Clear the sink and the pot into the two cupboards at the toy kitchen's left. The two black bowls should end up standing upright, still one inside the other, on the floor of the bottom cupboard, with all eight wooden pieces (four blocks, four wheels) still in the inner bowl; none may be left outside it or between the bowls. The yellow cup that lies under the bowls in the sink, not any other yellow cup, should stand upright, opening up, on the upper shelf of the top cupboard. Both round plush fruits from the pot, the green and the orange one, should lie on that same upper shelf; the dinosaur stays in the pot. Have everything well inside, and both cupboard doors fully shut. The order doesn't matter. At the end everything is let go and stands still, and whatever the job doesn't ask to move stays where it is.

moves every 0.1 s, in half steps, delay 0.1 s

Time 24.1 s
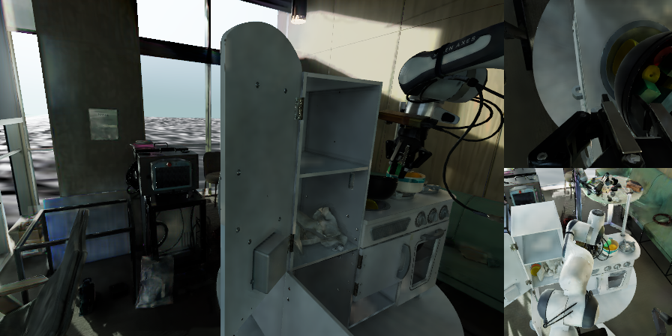C513 R614547435485599508465487593031e621482309

R491552513494500501500
R492544511
R492540509
R494528507
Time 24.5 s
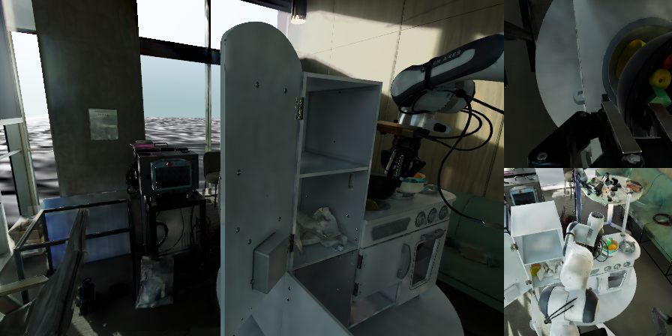C513 R613554436486599505464490593031e620483313

R496518507
R498510508500502502468
R498508510500502502468
R498506508500502502472
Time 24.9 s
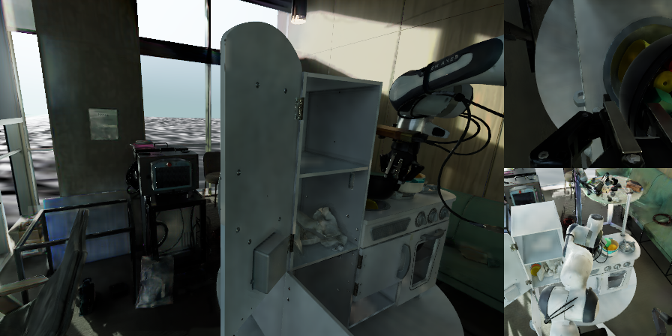C513 R612556436486599505464491593023e620483313

R498508508498502502481
R498508508498502502490
R498508508498502502495
R498508508498500502495
